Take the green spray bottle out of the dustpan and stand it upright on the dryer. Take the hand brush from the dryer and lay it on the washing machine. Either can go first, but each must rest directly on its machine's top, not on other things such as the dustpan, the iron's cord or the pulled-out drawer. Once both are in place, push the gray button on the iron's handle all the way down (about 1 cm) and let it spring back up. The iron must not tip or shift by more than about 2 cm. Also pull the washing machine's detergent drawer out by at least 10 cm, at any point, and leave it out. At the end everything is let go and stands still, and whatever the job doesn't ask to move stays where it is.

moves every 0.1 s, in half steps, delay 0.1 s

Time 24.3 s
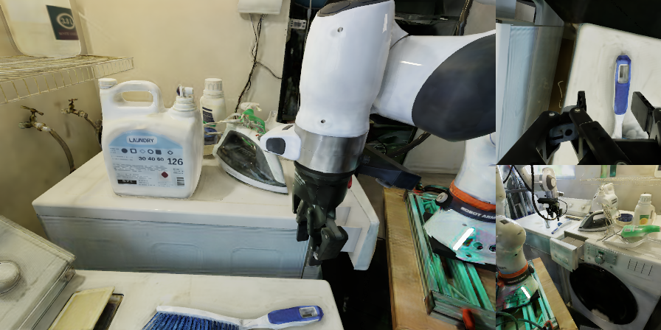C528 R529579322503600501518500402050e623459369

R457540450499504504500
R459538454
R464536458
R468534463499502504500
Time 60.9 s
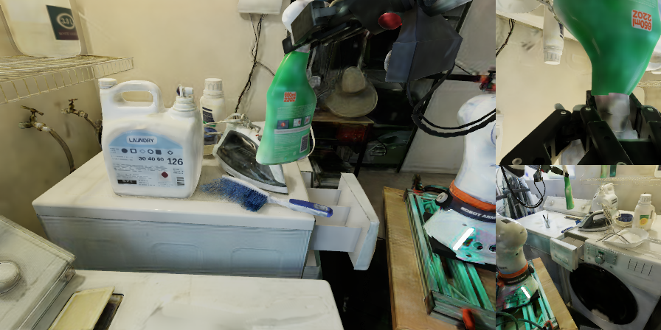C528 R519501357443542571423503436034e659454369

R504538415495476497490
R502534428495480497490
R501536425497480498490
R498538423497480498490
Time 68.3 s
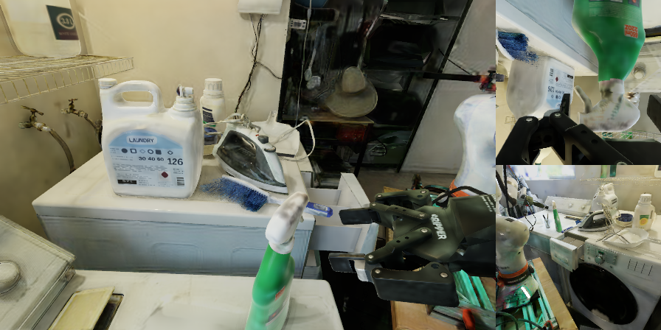C528 R529553307422548540456503410073e639456362

R515472579490504483460
R521466585487502484460
R527470587487502481460
R530474597484504477460
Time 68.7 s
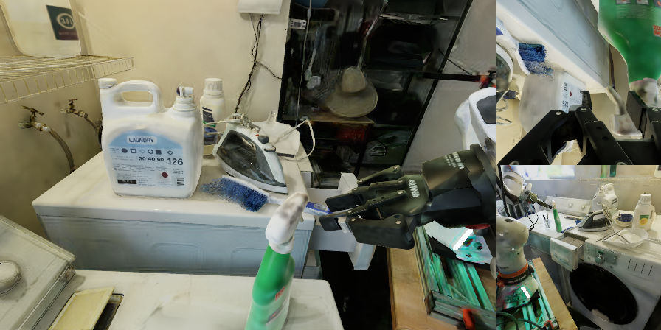C528 R531551318430560538454502411037e650454366

R524476580487502484468
R522476581485502482477
R523482582485502480486
R523484589484502474500
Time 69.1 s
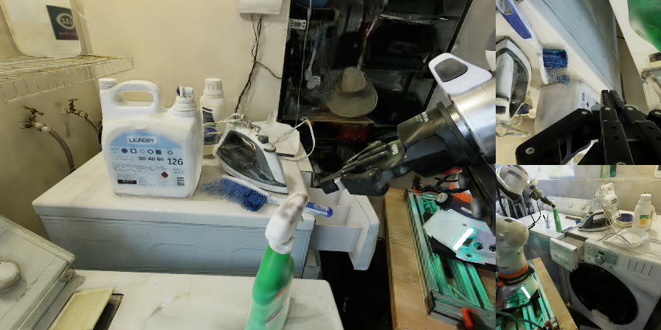C528 R533548330437570535451500413002e661454370

R518488571488502479500
R513490572486502478500
R509494575486502475500
R505496584483502471500
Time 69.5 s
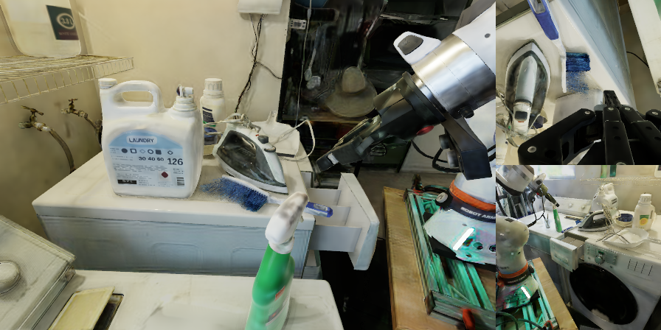C528 R534545343446578531449499414000e667454375

R502496567486500478500
R495498567487502476500
R490500566487502474500
R483500576485502470500
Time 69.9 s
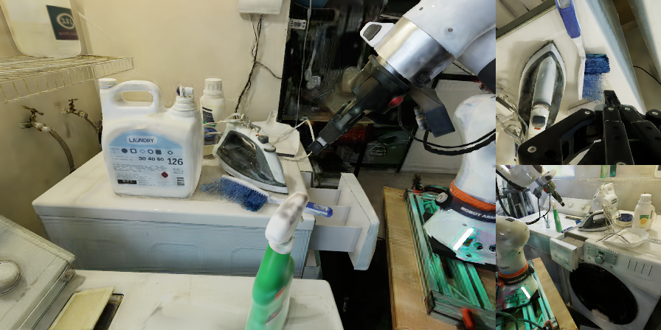C528 R533544355455586525448497415000e669455379

R483498563487502474500
R471500563488502472500
R462506561487504469500
R455510568487504466500
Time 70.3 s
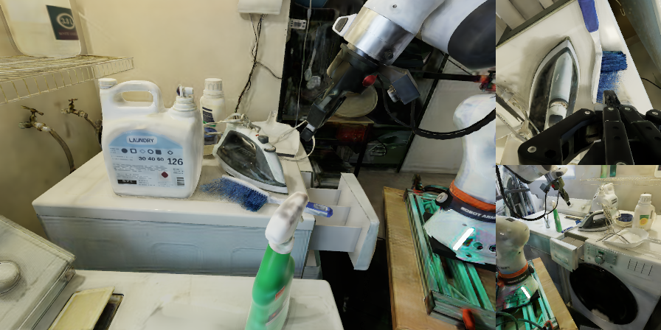C528 R531542366464592518446495416000e667454382

R455512557490502469500
R449512559490502469500
R448512561489502468500
R444512566490504466500
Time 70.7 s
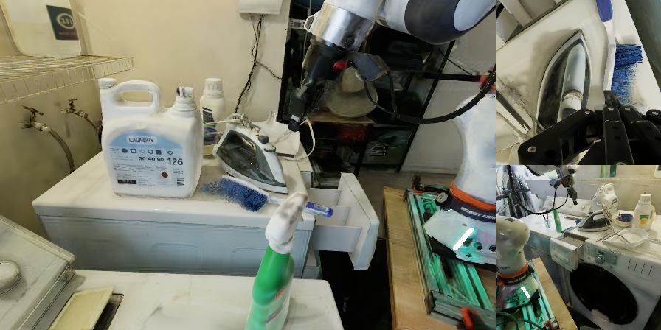C528 R526542376475596511444495417000e659453383

R450512558492504470500
R451512553492502473500
R456514545494502474500
R461514541496502475500
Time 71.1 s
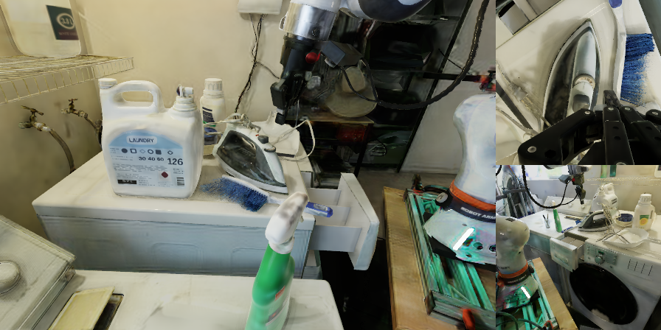C528 R520541385485599505442495418000e648453382

R466512538496502478500
R473512532498502479500
R476514527497500481500
R481514523498500482500
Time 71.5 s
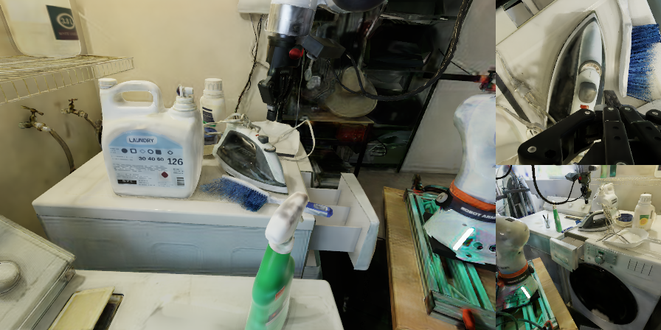C528 R515541390491600502441496419000e640454381

R483514520499500484500
R486512520499502484500
R486512520499502484500
R490512518499500484500
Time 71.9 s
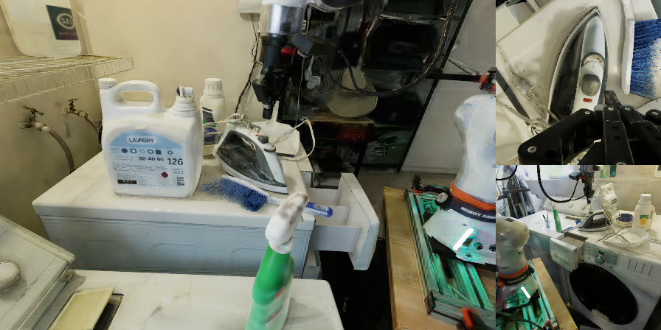C528 R513541392494600500441496419000e636454381

R492514511500500486500
R494514508501500488500
R498514503502500490500
R500514503502500490500
